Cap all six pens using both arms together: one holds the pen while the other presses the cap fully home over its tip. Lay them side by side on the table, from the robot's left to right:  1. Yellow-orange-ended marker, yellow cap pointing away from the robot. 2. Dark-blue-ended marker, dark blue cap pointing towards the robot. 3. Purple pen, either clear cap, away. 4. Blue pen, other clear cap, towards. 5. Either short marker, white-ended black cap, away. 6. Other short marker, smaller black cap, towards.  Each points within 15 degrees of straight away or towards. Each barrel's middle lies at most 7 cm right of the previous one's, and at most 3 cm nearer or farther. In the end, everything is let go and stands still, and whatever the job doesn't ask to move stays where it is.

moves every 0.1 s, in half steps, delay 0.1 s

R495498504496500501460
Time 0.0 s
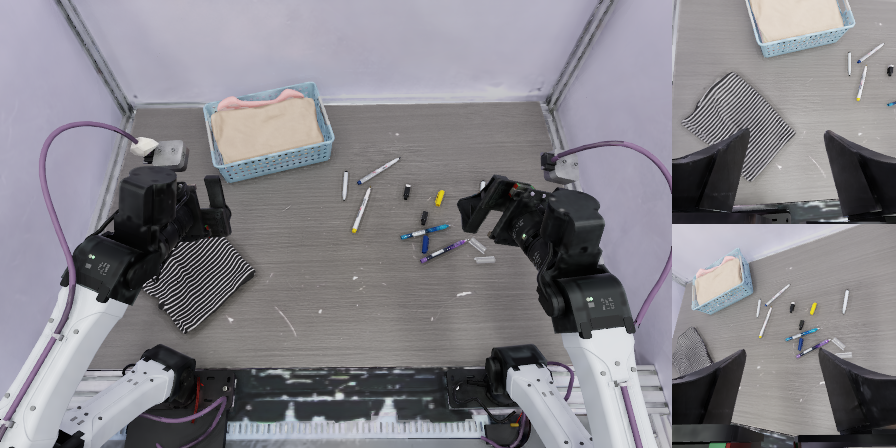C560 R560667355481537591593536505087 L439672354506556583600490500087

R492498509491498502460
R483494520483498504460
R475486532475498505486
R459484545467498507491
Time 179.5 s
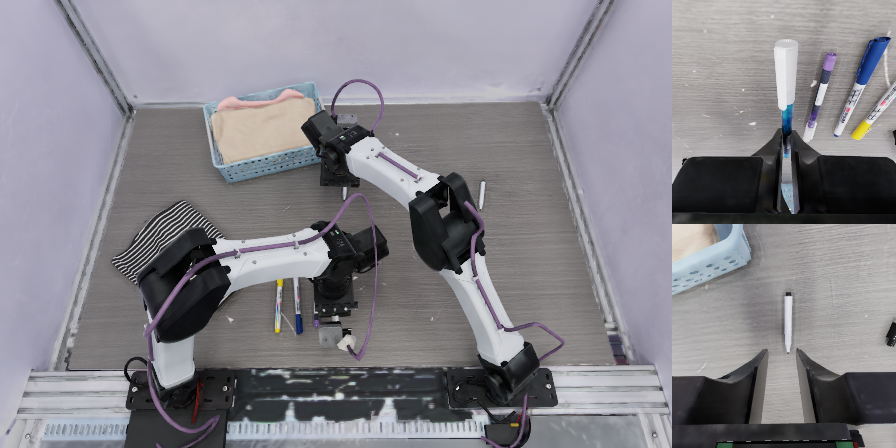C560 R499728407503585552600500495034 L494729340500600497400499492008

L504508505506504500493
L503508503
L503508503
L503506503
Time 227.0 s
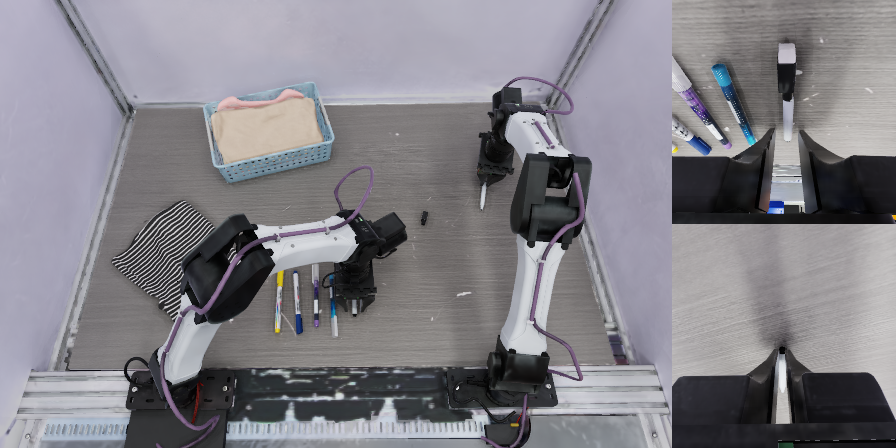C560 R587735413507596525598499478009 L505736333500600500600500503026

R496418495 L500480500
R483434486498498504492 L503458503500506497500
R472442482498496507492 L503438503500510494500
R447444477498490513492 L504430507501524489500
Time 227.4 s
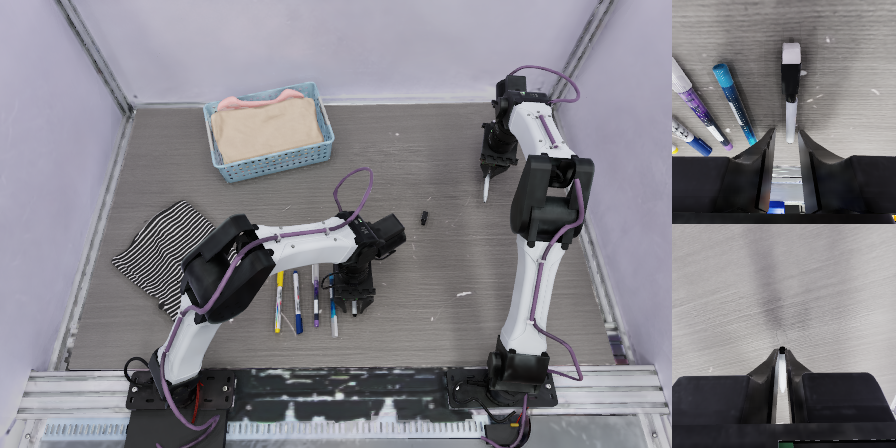C560 R587729413507597525598499478009 L505737332499600500600501503026

R421436475500486518492 L507424515502536480500
R398430469498482523492 L508428519505542475514
R384424462498480525492 L511432522506542474514
R386422455496480527492 L511440525509540474510
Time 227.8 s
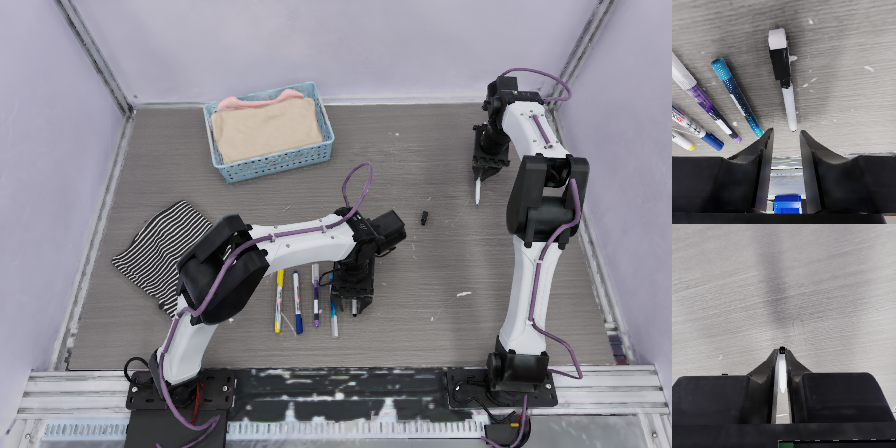C560 R579728411500598521599504484009 L504733332502600498599498488035

R392424447495482528492 L509450526509538474500
R397428443494484526492 L509454526509538474500
R397430440492484528492 L505458525509538474500
R417436452495490522492 L505462522509530479500
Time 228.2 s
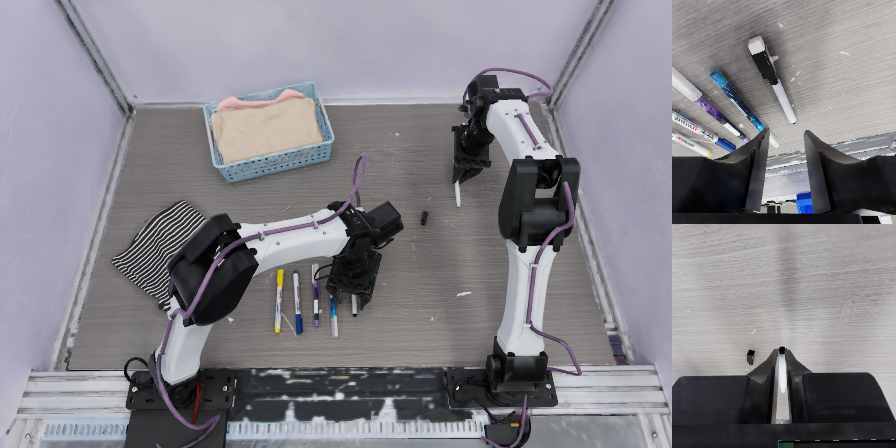C560 R565725406488598518599513493009 L504729334510600499595490472040

R418434449494490524492 L505464522510528478500
R417434442492490525492 L508464522510530478500
R409430436491488526492 L507462523513532476500
R421434444492490522492 L507460523512526477500
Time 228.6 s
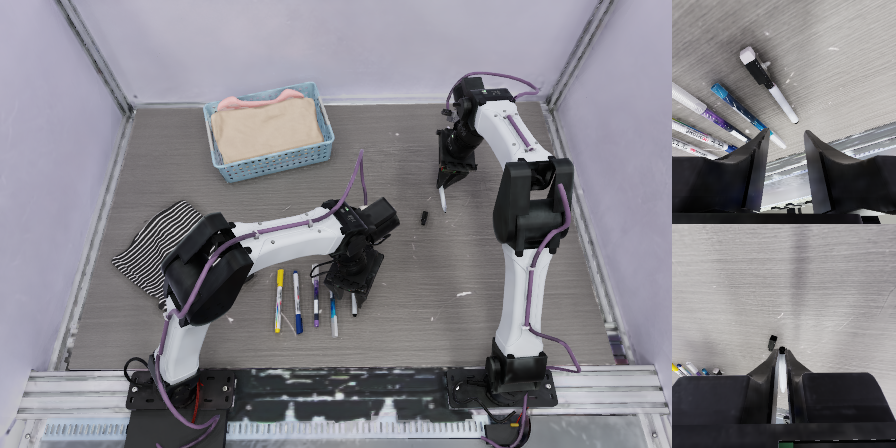C560 R555722401480597513598521499009 L504729335515599498590486459040

R418432441492490522492 L507462523513528478500
R417432436491490523492 L511462525515530477500
R411432426488488526492 L509464526515534477500
R426434437490492522492 L508464522513526478500
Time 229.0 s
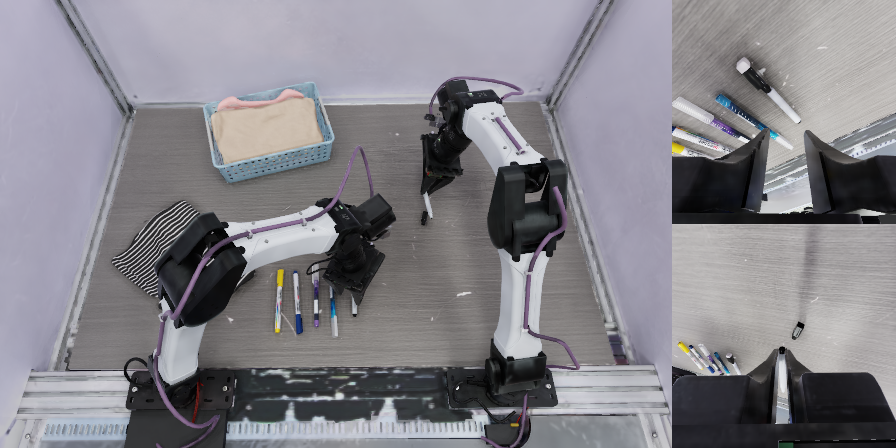C560 R545720395472596508596528504009 L504728336520598499584482448040

R425436433488490523492 L509462526515528477500
R424438428487492524492 L509462526516530476500
R419438419485490526492 L510460528518534475500
R411444413485488526492 L511460532521540472500
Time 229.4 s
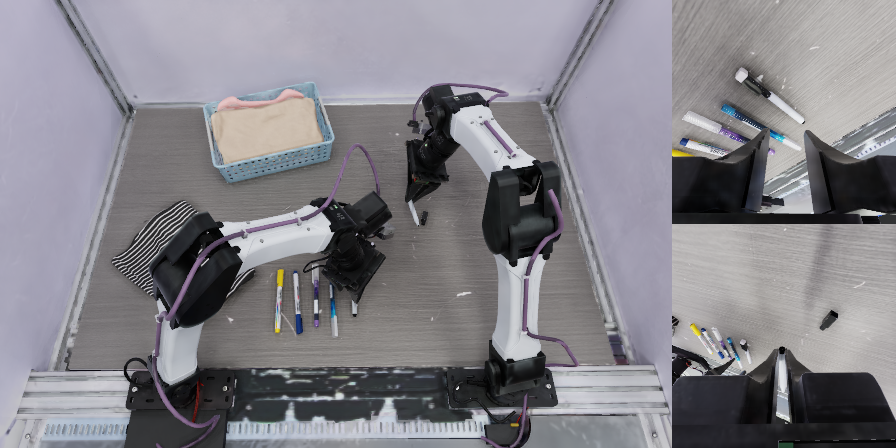C560 R535718388465594501593535508009 L504728338525597499575480438040

R408448413485488526492 L514458535524544469500
R425460430490492522492 L517458538527550467500
R440468451494498518492 L518456540531552466500
R461466475499502514492 L519456541533552464500
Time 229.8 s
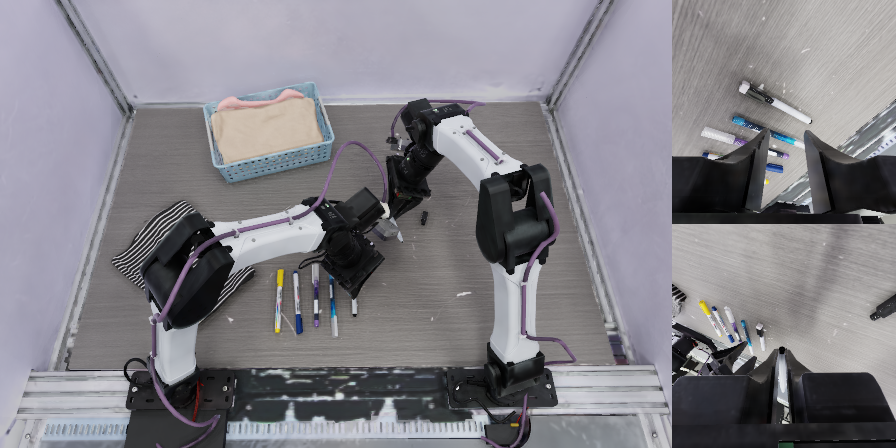C560 R525718377459591491590542511009 L503727340533594500561479423040

R473458489502502514492 L521454543534552466500
R479452494503502513492 L522452544537552466500
R481452493502502512492 L525452545538552465500
R482452491503502510492 L523452543540552466500
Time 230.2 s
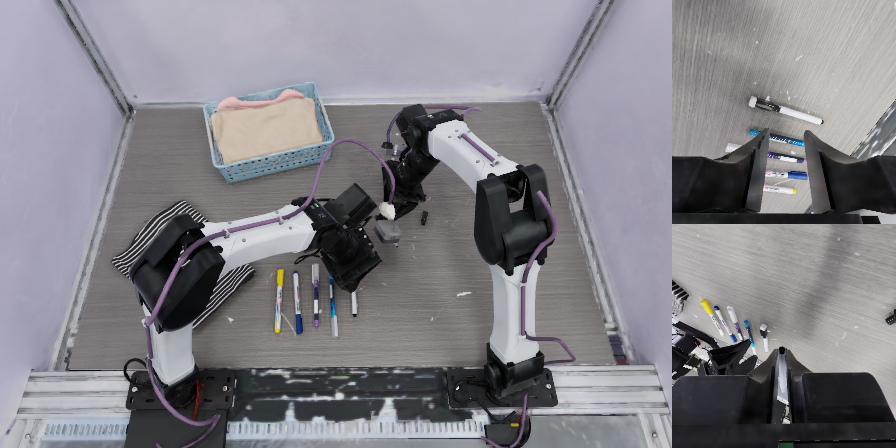C560 R523719376457590490589544510009 L504726344542591502540483410040

R482452491503502510492 L525450545541552465500
R484456490502500509492 L527446545543552467500
R488466492501500507492 L527446545545550467500
R492482491 L529442544545550467500
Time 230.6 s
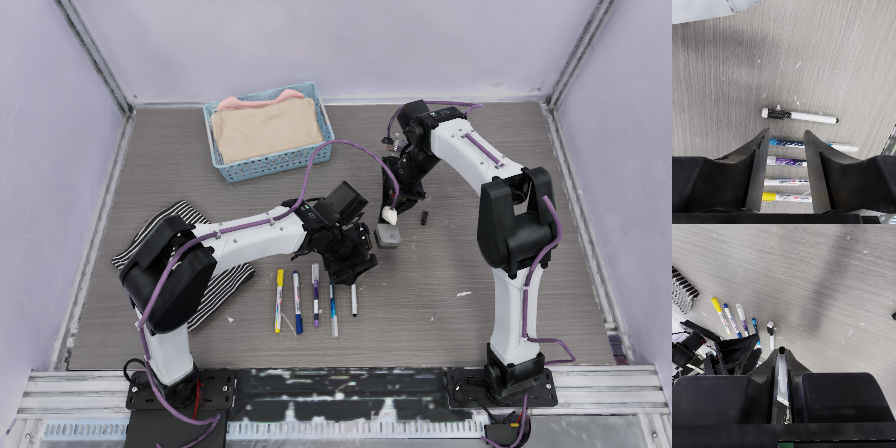C560 R521715376454588493588547510009 L504725348551586503518493402040

R498496494 L528442542547548468500
L528438542548548467500
L528438542549548469500
L528436542551546467500
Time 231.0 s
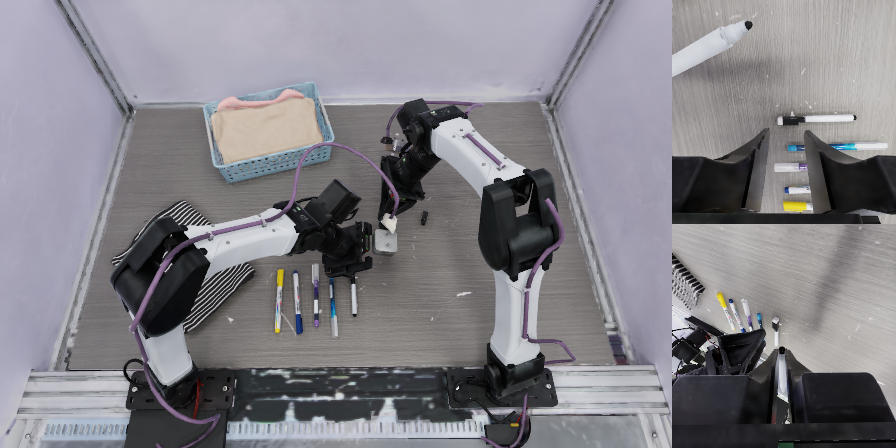C560 R520713375453588491587548510009 L505724352559581505497508400040

R501502504 L530434542552546469500
R500504503 L529432541554546470500
R501504502 L529430538554544470500
R501506502 L528428536555544469500
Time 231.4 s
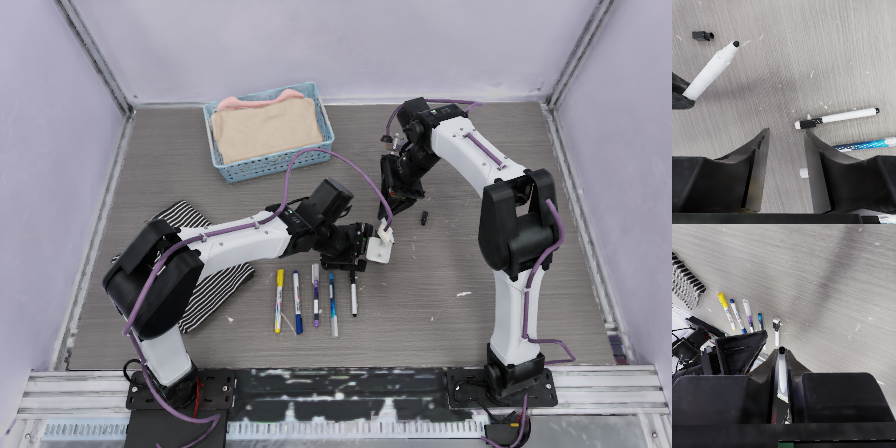C560 R520713375453588492587548510009 L507722355566575507479527406040

R501506502 L527426535556542471500
R501506502 L528424534556542471500
R501506502 L531422534559542471500
R501506502 L530422532559540471500
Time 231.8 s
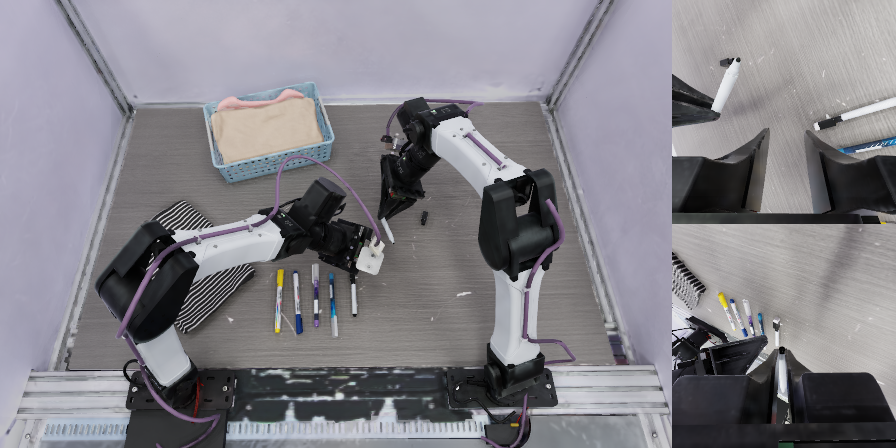C560 R520713375453588492587548510009 L509719358572569508465546418040

R501506502 L529422531561540472500
R501506502 L529422528559538474500
R501504502 L529420525559536474500
R501504502 L525426521546528477500
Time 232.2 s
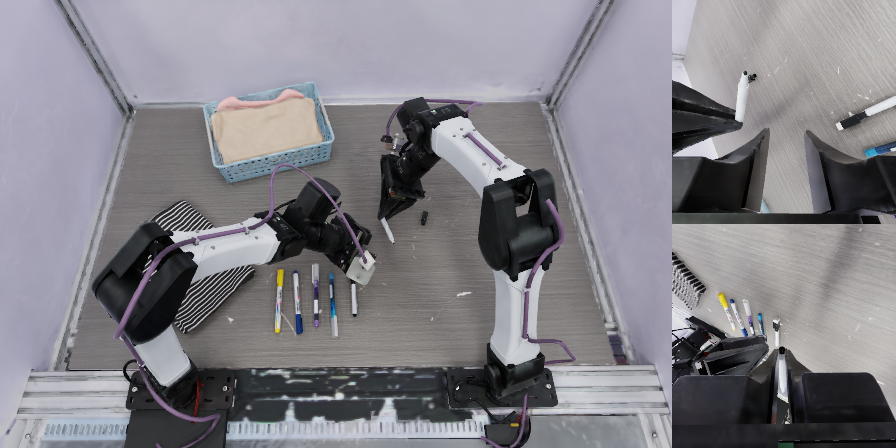C560 R520713375453588492587548510009 L511716361578562509456564437040

R501504502 L525430518542524478500
R502506499 L525432518539520478500
R502506499 L521438516533516480500
R502504499 L522448513527514482500
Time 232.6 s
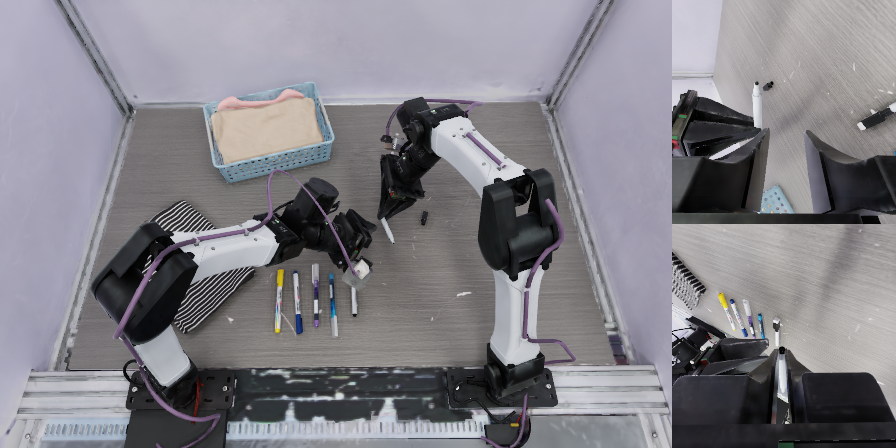C560 R520713375453588492587548510009 L514713363582557510454574452040

L525452511523512483500
L526458509520510486500
L522464508515508487500
L516468510512506490500
